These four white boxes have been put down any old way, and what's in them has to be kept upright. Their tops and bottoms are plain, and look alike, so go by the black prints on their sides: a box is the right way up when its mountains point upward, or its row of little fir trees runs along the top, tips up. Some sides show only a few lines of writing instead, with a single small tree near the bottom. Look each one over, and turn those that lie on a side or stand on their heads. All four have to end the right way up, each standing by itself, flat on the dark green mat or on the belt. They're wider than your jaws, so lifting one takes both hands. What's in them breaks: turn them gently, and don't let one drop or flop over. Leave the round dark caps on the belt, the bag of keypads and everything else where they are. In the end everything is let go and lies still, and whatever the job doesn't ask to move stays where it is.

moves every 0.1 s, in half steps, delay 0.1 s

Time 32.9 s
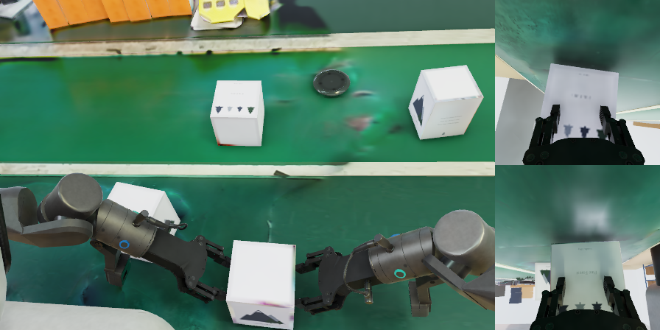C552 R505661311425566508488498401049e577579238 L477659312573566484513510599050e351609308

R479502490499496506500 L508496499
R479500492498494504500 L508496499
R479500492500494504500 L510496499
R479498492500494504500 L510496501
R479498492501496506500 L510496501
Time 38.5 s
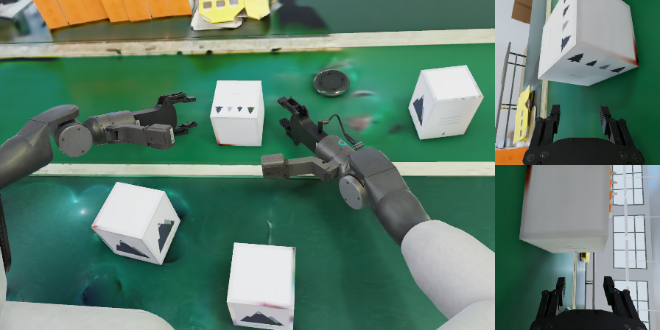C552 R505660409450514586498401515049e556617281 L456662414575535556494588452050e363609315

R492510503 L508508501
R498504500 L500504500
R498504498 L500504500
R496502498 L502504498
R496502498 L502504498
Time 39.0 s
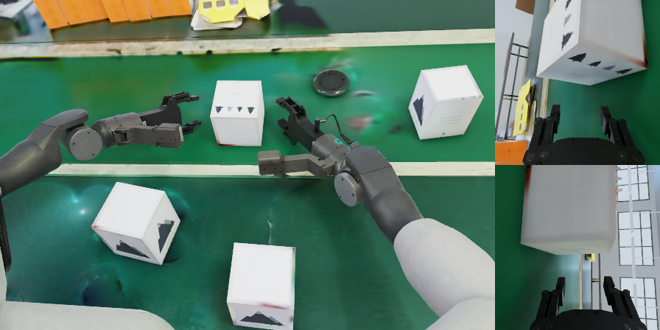C552 R504662410451516586500402518049e554619282 L457663416573534559497588452050e365611316

R496502498
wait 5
R490500501 L512500497
R480502502 L528500495
R472502503 L538498494
R472502501 L538498494
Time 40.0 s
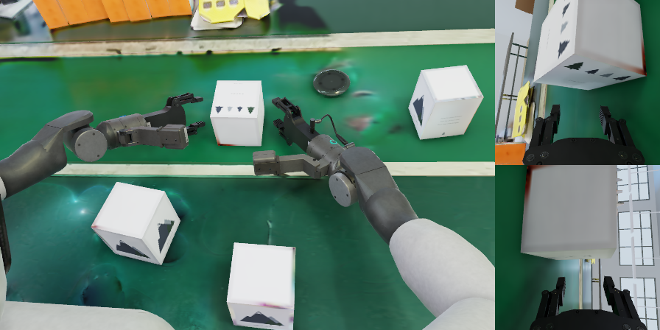C552 R501662411451515586500402518049e553619283 L461664415573535559497587452050e367612316

R472502501498502498500 L534498495
R476504500 L530500497500502498500
R478500496500498502500 L523496494
R483500496 L517496492500502498500
R479498494500496502500 L519492488500504498500
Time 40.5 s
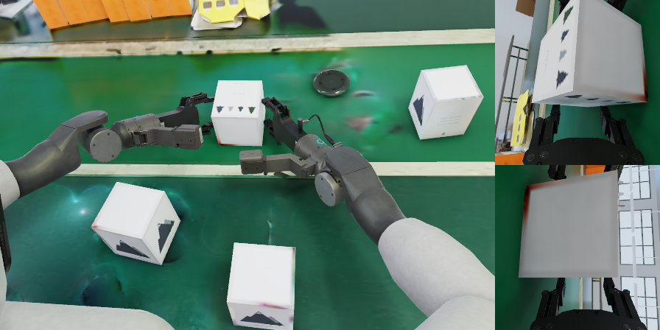C552 R496662411452516586500402518049e552620283 L467664414574534558498588452050e371612317

R477498492500494502500 L525490485500506496500
R475498492500492502500 L528490483500508496500
R471496491500492502500 L530488481500508496500
R473494491500492502500 L532484481500508496500
R473492493500494502500 L532482481500506496500
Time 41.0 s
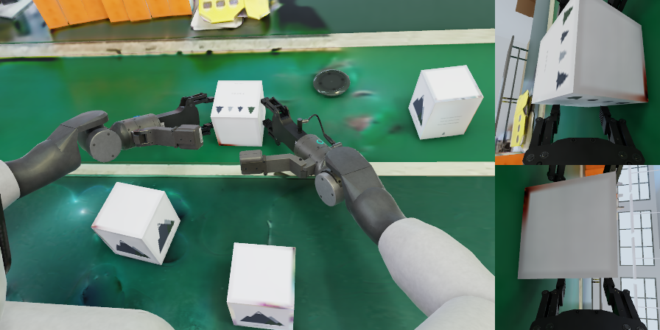C552 R496662411451516586500402518049e552620283 L467664414574534558498587451050e371612317

R473484493500494502500 L530474481500506496500
R471476493500494502500 L530466483502508496500
R471468493500494504500 L530458483502508496500
R471464493502494504500 L528454483502508496500
R473474493502492502500 L528464483502508496500
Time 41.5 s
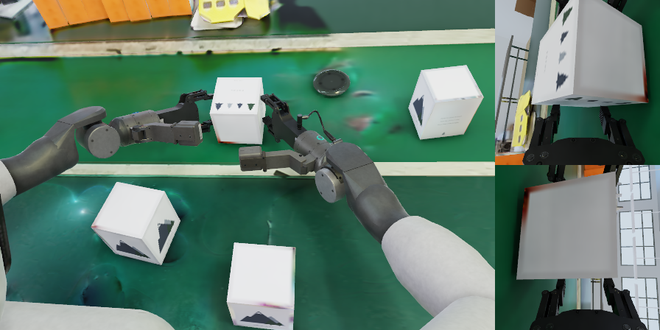C552 R496659411452516586500402519049e553619283 L467660414574535558497587451050e370611317

R473486493500492502500 L530476483502506496500
R473492493500494502500 L530484483500506496500
R471494493500494502500 L528484483500508496500
R471494493500494504500 L528484483502508496500
R471494493500494504500 L528484483502506496500
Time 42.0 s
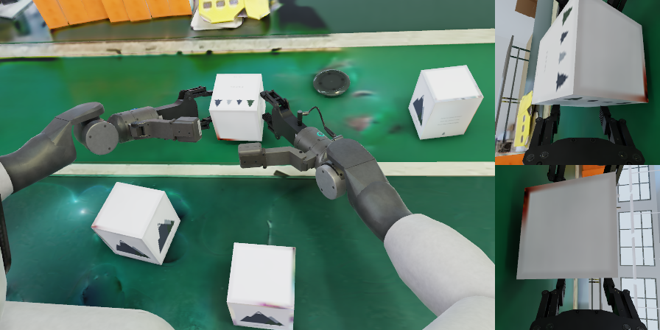C552 R496657411452516586499402518049e554618283 L467659414574534558498587451050e369611317

R471494493502494502500 L528484483502506496500
R471494493502494502500 L528484481500506496500
R471496493500494504500 L528486481500508496500
R471496491500494504500 L528486481502508496500
R471494491500492502500 L528486483502508496500
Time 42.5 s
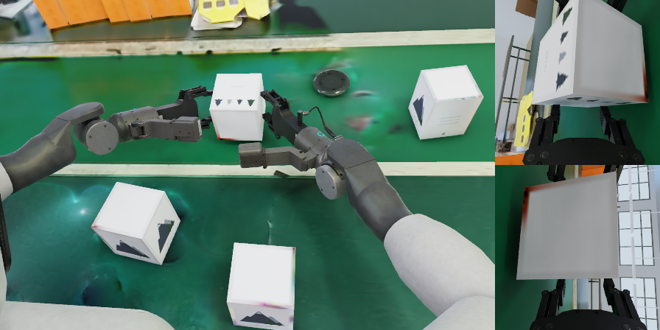C552 R496657411452516586499402518049e554618283 L467659414574534558498587451050e369611317

R471494493500492502500 L528486483502506496500
R471494493500494502500e494508499 L528486483500506496500
R471496493500494502500 L528486481500506496500
R471496493500494504500 L528486483500508496500
R471496493500494504500 L528486483502508496500
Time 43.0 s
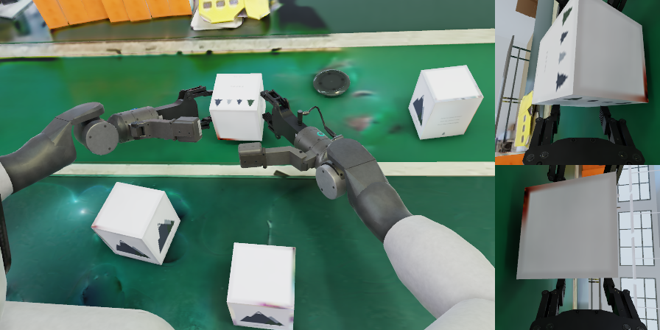C552 R496657411452516586499402518049e554619282 L467658414574534558498587451050e369611317

R471496493500494504500 L528486483502506496500
R474492484496486504500 L529482471496504496500
R477490474490476505500 L532480459490502497500
R481486474488474505500 L535474452489502495500
R483486476488476505500 L535472452489502493500
